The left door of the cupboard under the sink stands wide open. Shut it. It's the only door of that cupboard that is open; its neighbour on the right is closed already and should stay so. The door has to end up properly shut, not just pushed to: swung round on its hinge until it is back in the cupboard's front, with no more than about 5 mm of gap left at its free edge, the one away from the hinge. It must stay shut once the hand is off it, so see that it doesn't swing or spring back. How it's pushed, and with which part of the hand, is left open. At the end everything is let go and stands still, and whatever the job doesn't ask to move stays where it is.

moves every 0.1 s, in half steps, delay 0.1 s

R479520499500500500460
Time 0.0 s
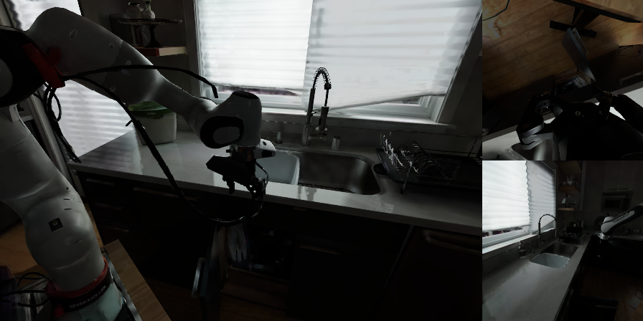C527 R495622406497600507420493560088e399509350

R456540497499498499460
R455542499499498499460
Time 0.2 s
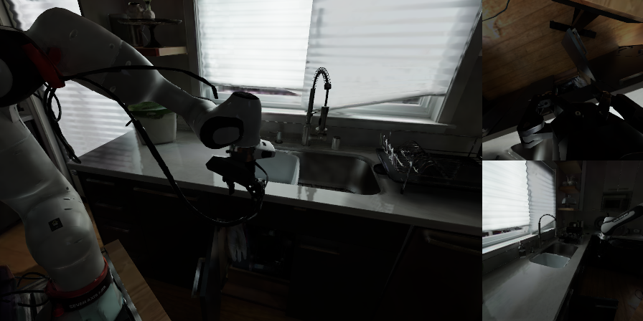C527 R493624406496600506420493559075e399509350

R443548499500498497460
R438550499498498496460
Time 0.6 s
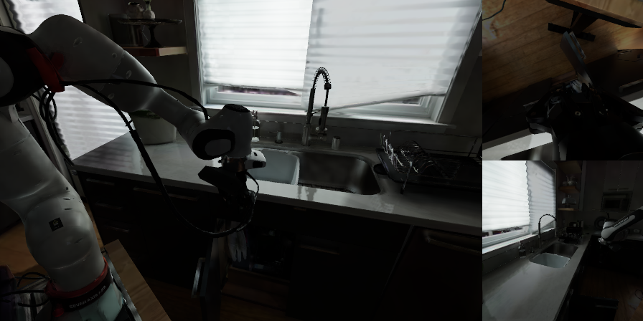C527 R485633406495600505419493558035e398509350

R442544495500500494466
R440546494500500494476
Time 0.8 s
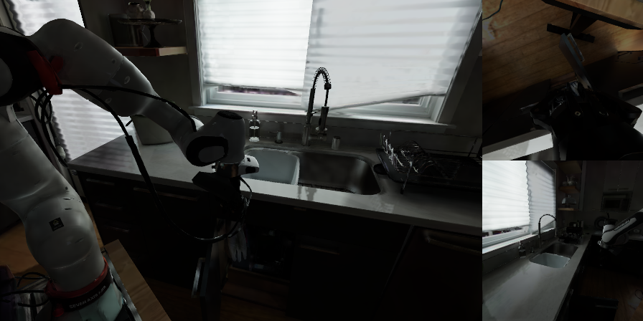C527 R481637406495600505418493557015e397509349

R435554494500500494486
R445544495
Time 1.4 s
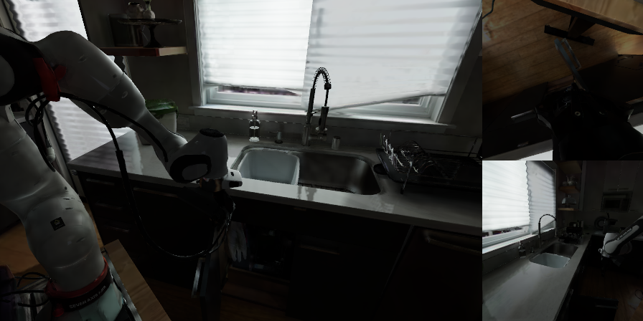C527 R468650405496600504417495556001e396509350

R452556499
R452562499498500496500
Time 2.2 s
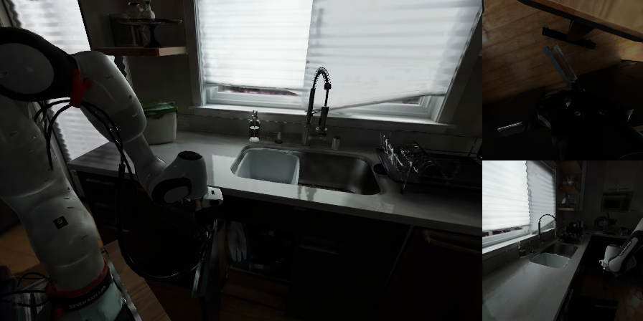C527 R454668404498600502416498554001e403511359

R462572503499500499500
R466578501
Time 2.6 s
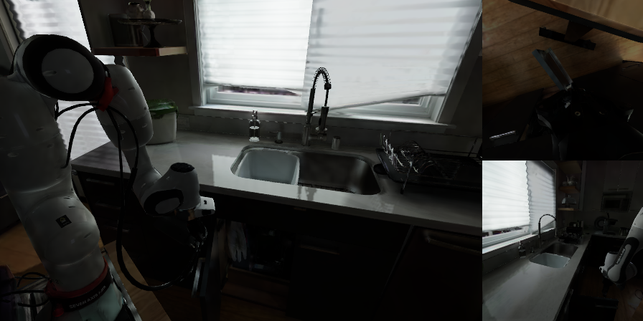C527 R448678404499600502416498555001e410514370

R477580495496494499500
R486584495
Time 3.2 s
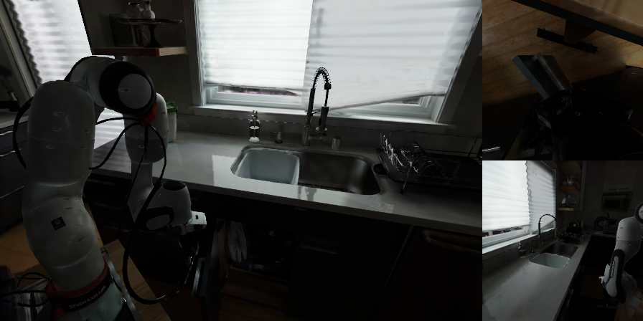C527 R441695403499600499415500552001e425526386

R500572506
R502572507
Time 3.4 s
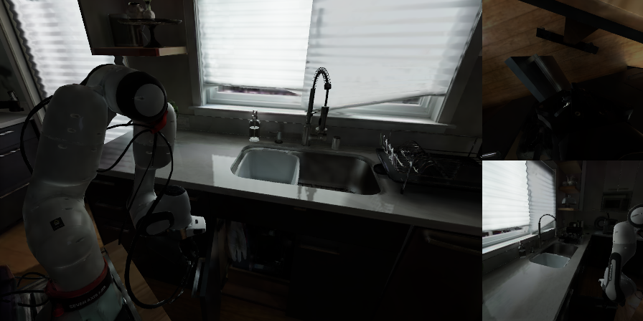C527 R440700402499600499415500552001e430531390

R504570507
R517560505
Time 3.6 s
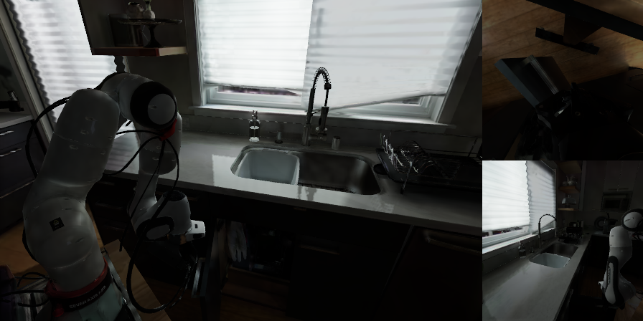C527 R440704402499600498415500553001e434536393

R527550503506500500500
R535534500507498498500
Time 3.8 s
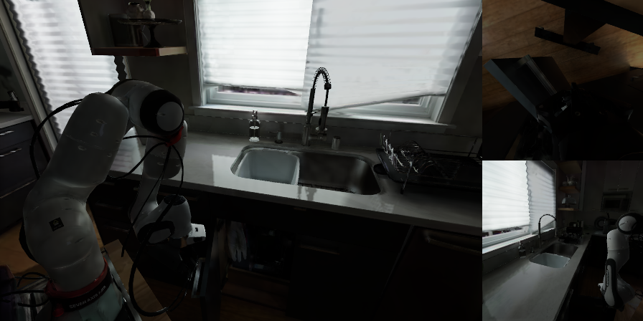C527 R440708402499600498415500553001e437540395

R541522497507498498500
R544512494507498498500
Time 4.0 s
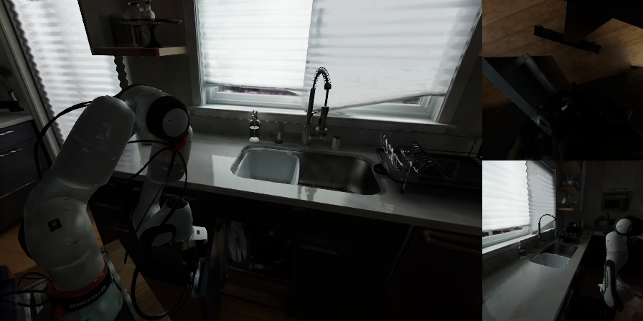C527 R442710402499600500415500553001e440542394

R544506494507498498500
R545502496506498497500
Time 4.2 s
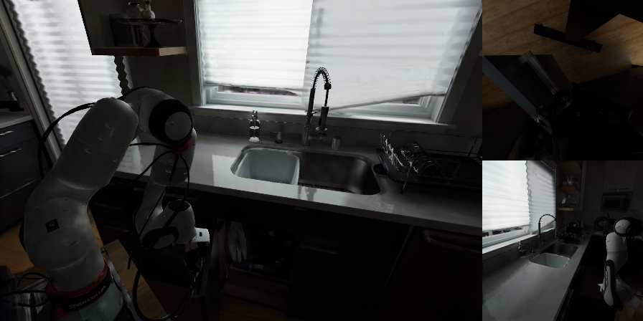C527 R445711402499600501415499553001e442543393

R545502493506496497500
R552502494506496497500
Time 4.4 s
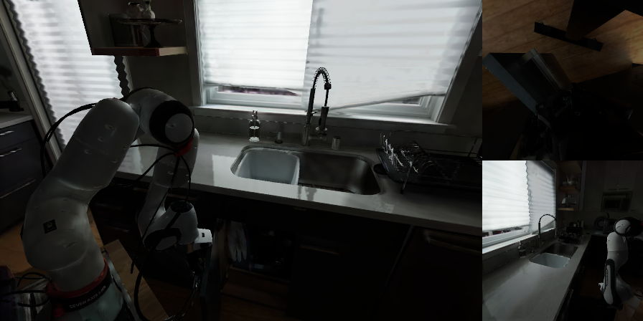C527 R447710402500600502416499554000e444543391

R559502492507496498500
R578502493508498497500
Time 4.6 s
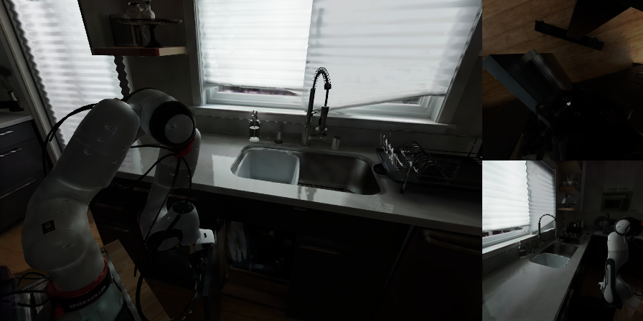C527 R449710402500600503415498553000e445543389

R592502493510498498500
R605502496511498497500
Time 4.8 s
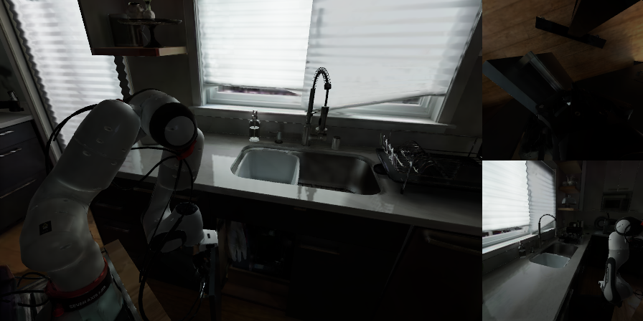C527 R454710402501600506415498553000e447543386

R612504498511498497500
R605504499510498498500
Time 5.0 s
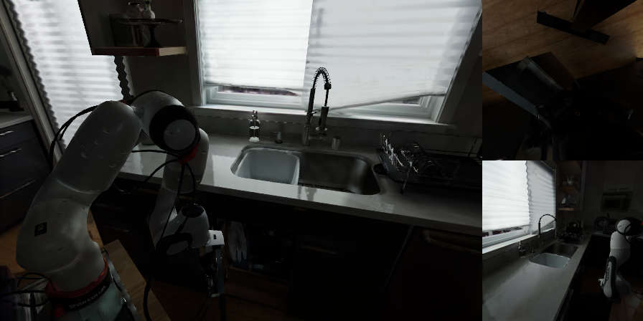C527 R462710402503600509415498553000e450543382

R602506508510496501500
R598506518510496501500
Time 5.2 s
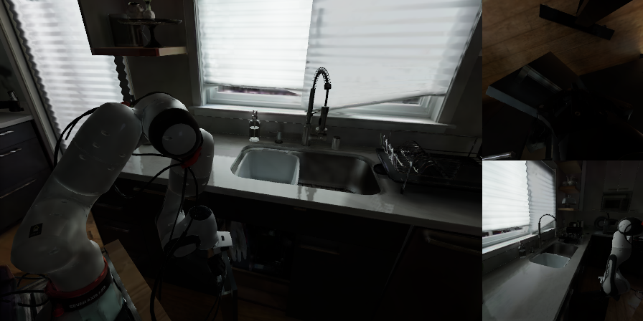C527 R469710402504599511416498554000e452544378

R594506525511496500500
R596506532511496500500
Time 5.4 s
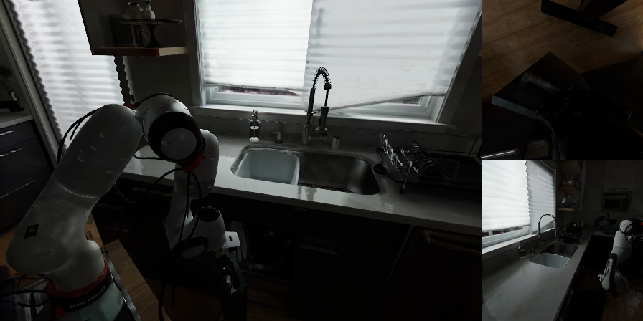C527 R476710403505599513416497554000e454544374

R596506538513496501500
R593506541513496501500
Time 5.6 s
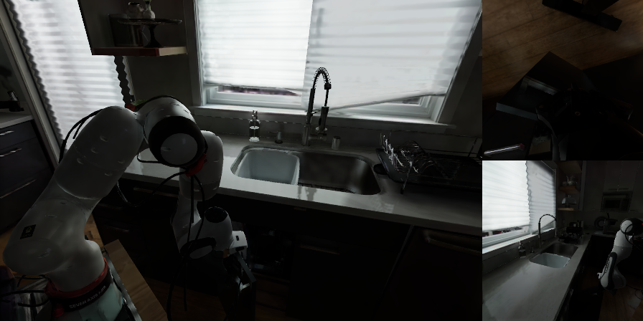C527 R483710405505599516416496553000e456546371

R594506546513496501500
R594506552513496498500
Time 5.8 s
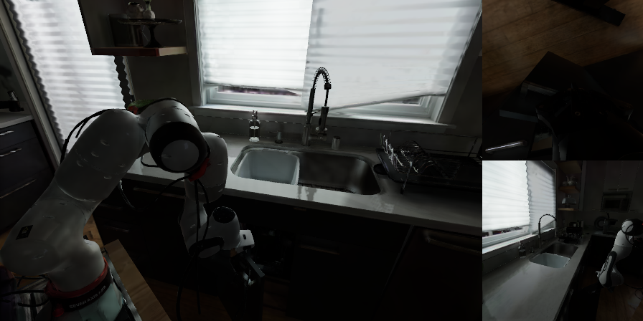C527 R489710408506598519416495553000e458547369

R590508553513496498500
R586508561513496498500
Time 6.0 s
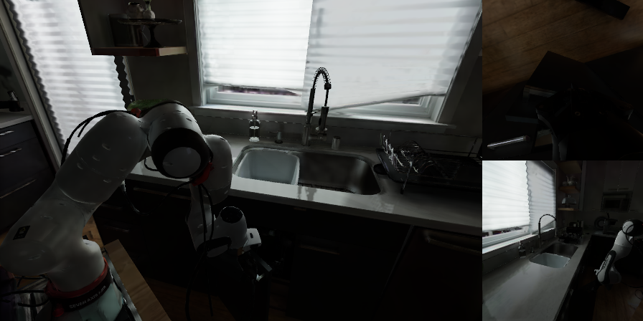C527 R495710412507597522415494553000e460549367

R584508565513496501500
R582508565513496501500
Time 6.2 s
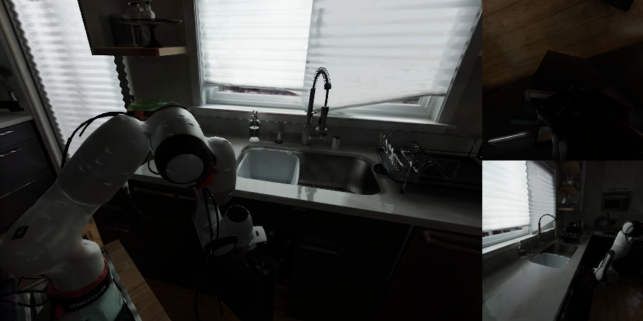C527 R501710417508597524415493553000e461551366

R579508571513496501500
R576508574513496498500
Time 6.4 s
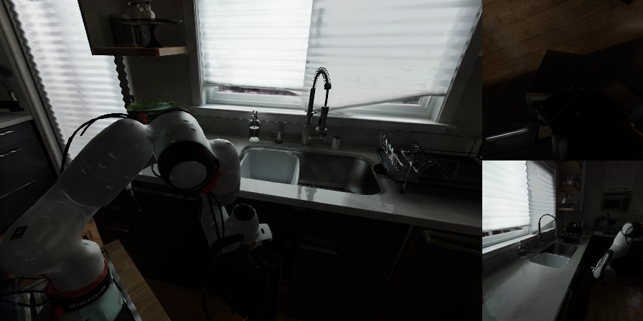C527 R506710422508596527415492553000e463553366

R566510570511496500500
R559510574511496500500
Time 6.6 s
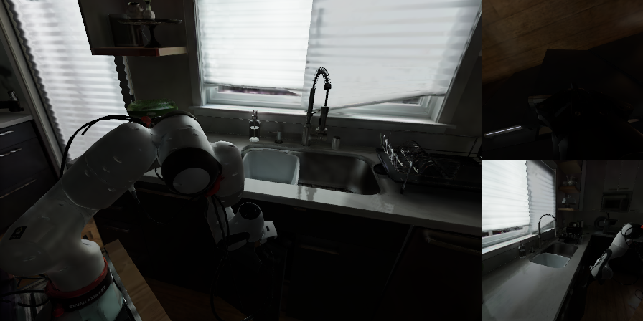C527 R511710427509595530415491553000e464556366

R558508579511496500500
R545506561510496498500
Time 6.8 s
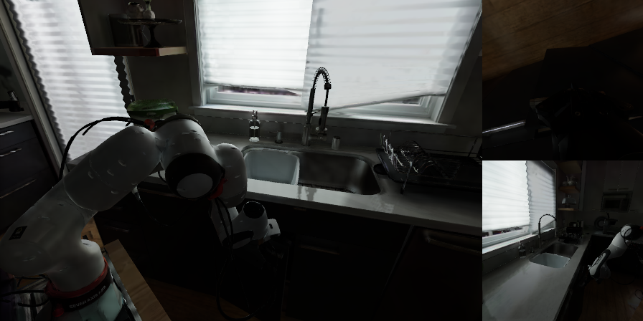C527 R514710431509594532415490552000e465559366

R539506555507496498500
R532508551506496500500
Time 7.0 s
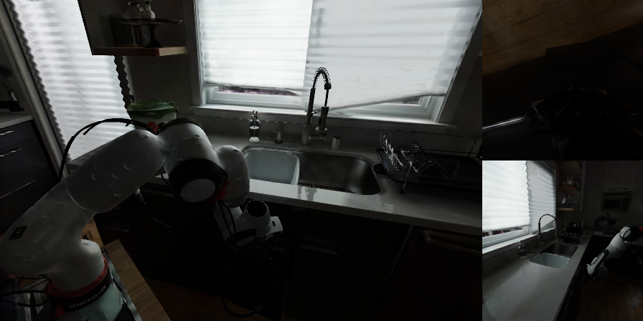C527 R517710436510593535415490552000e466561367

R523508537503494500500
R518510536
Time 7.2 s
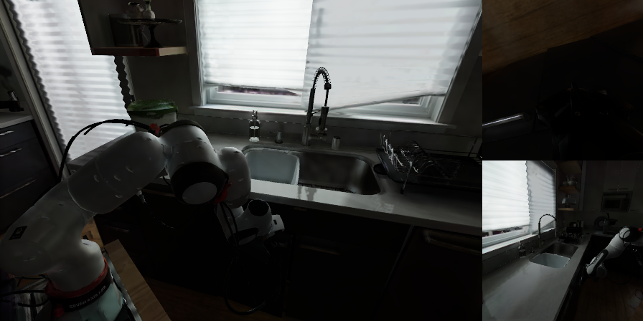C527 R519710439510593536415489552000e466562367

R515510536
R515508536
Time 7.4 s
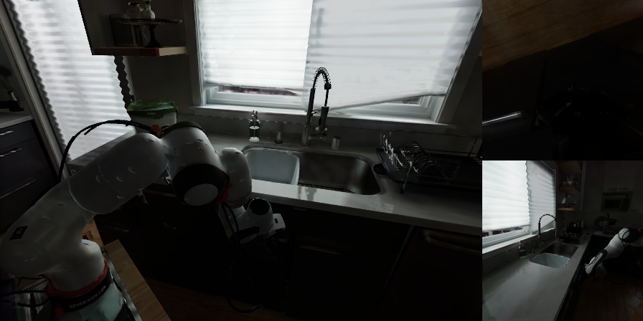C527 R520710441510593536415489551000e466563368

R514508535
R511508524
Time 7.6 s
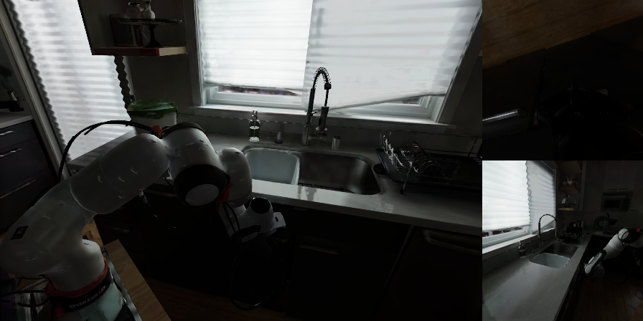C527 R521710444510592537414490550000e466564369

R509508519
R511508521
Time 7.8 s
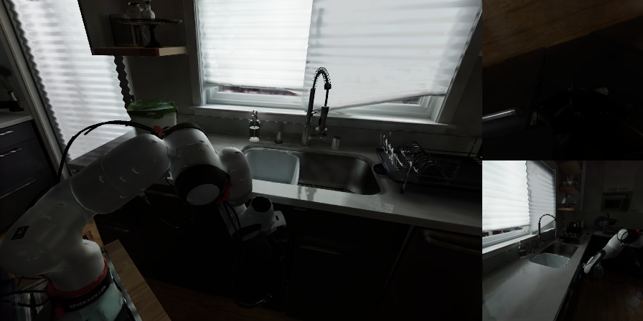C527 R521710444510593537414489550000e466565370

R512506522
R514504529
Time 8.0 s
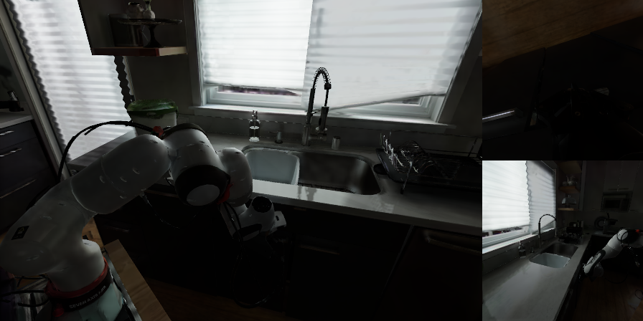C527 R521711444509593536414489550000e467565370

R515502533
R515500536
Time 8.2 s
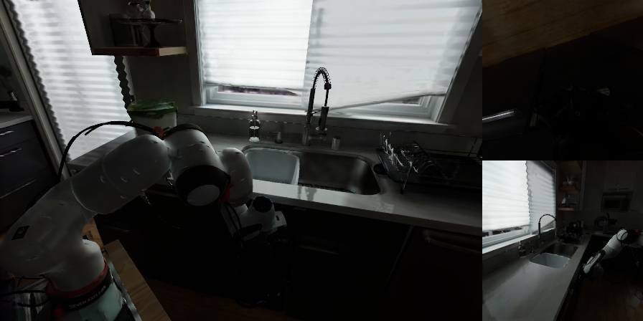C527 R521711444509593536414489550000e467565370

R515498536
R514498535
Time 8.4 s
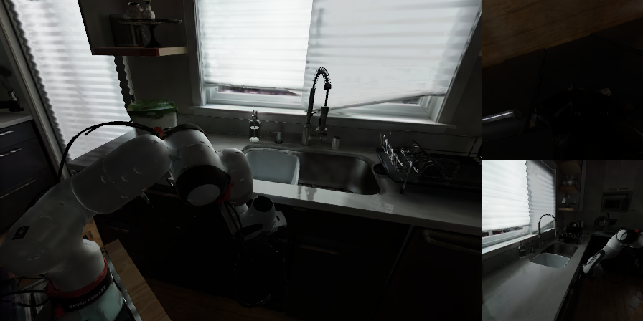C527 R521711444509593535414489549000e466566371

R513496536
R513496536
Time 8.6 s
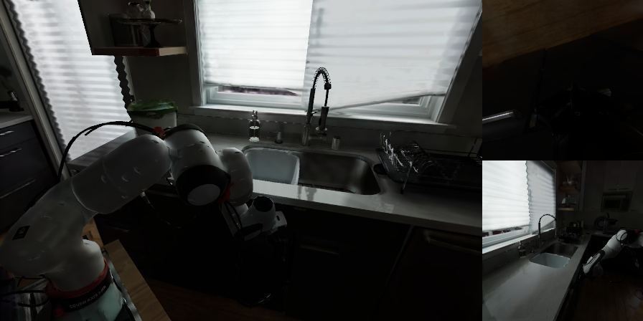C527 R521712444509593535414489549000e467566371

R513494536
R513494536
R513494536
R513494536
R504490507
R498486479
R493484458
R482460426503502500540
R472434398501500501540
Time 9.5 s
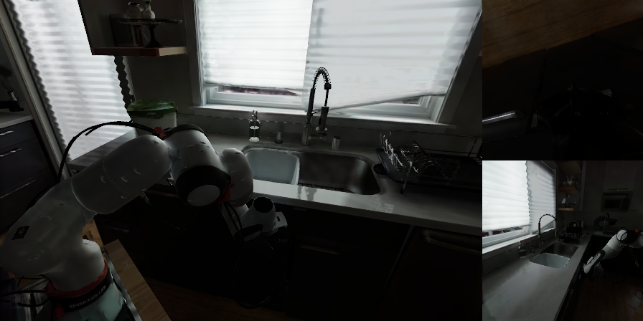C527 R521711441509593536415489551004e467564368

R468402396500498500540
R467378404500496500540
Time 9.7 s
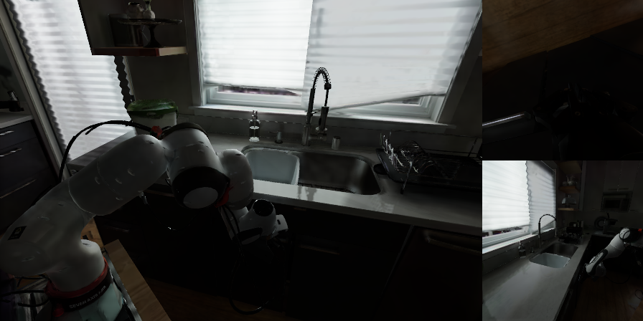C527 R521707434509593536415488552023e466560363

R469398433499496499540
R467430459497494500540
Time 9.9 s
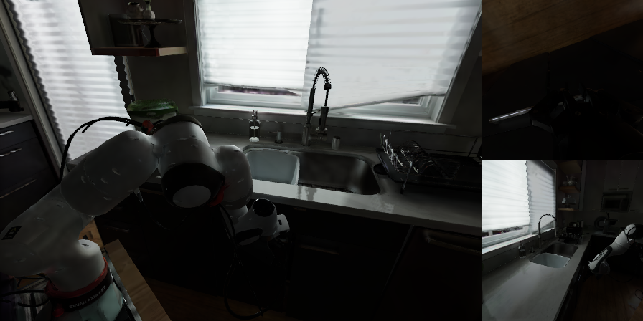C527 R521699429510592537416488552042e464554357

R469464477496494502540
R471484490496494502537
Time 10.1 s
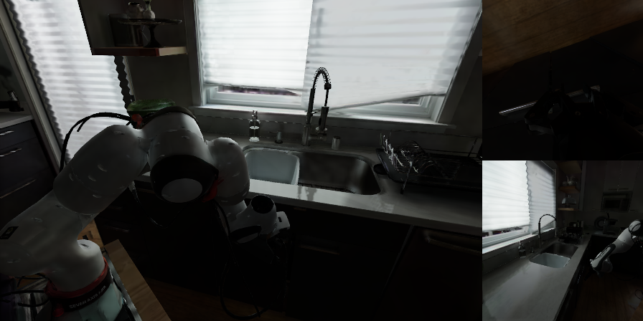C527 R519695427511592537415489552061e462550355

R480492492497494503528
R486492492499496501519
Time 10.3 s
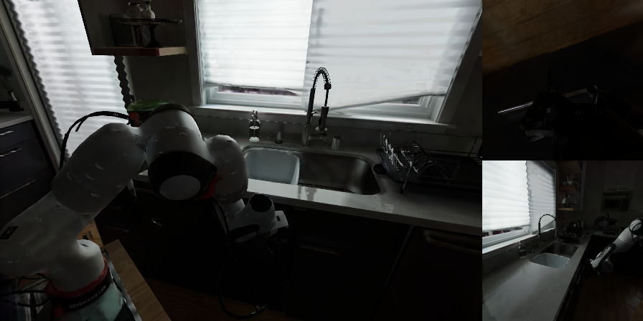C527 R518696427510593537415488552080e462549355

R491492492497496500509
R496492493
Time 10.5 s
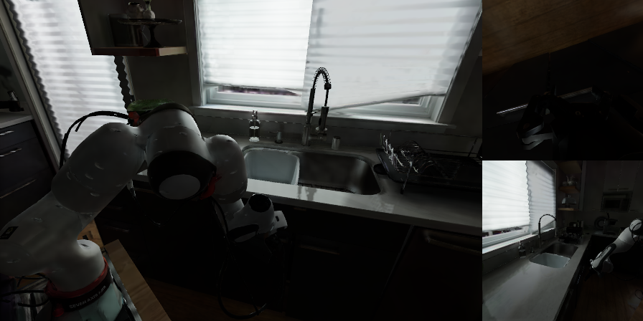C527 R517695427510593536415489551088e461549355

R498494493
R500496494
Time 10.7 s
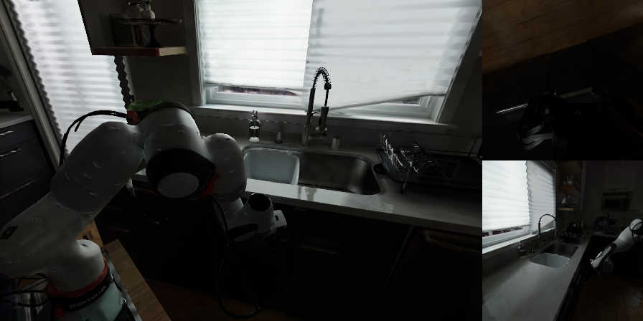C527 R517695427509593536414489550088e461548355

hold
hold
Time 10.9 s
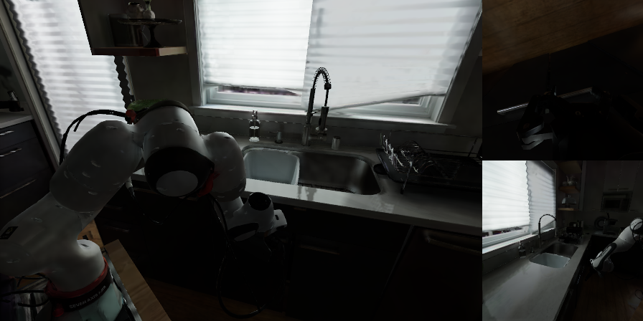C527 R517694426509593536414489550088e461548355

hold
R500504503
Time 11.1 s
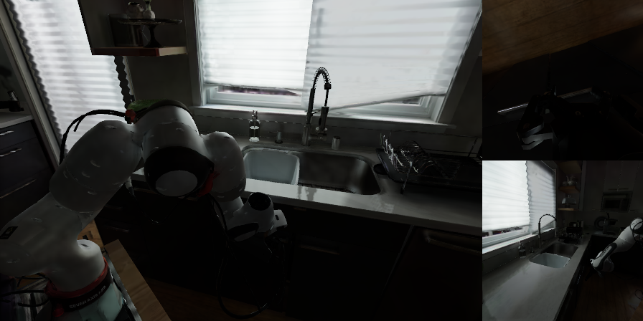C527 R517694426509593536414489550088e461547355

R502502504
R503502503
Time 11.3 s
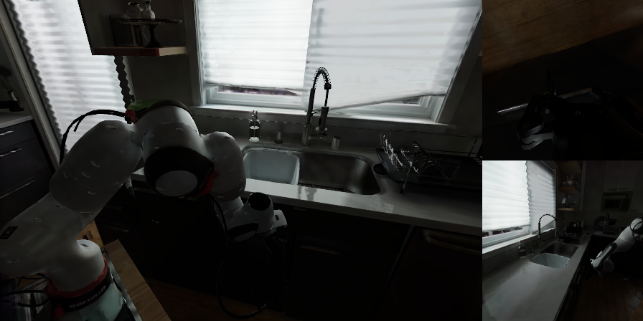C527 R516694426509593536414489550088e461547355

R503502503
R503502503
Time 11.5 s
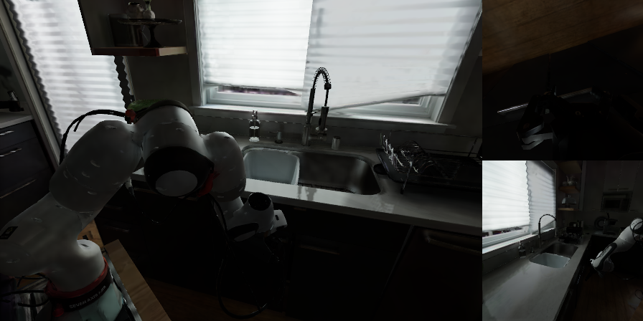C527 R516694426509593536414489550088e461547355

R503502503
R503502503
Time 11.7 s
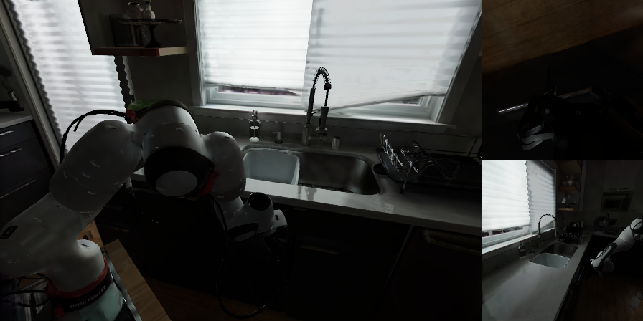C527 R516694426509593536414489550088e461547355

R503502503
R503502503
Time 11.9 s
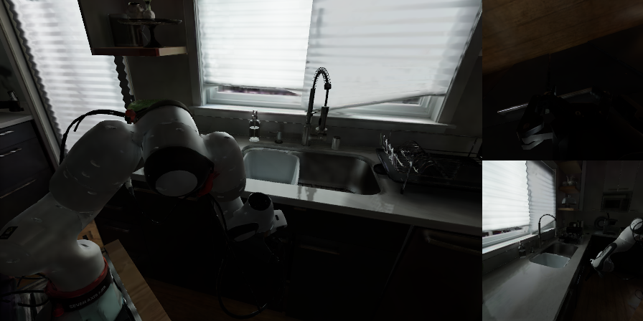C527 R516694426509593536414489550088e461547355

R503502503
R503502503
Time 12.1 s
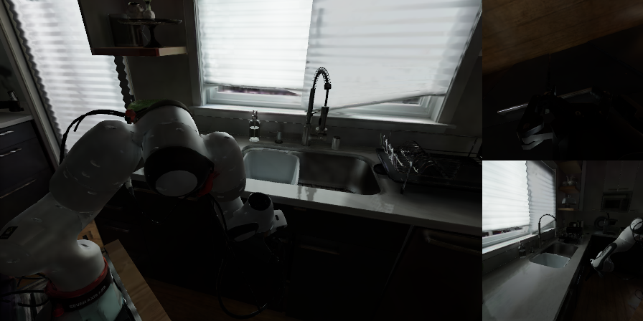C527 R516694426509593536414489550088e461547355

R503502503
R503502503
R503502503
R500502503
done
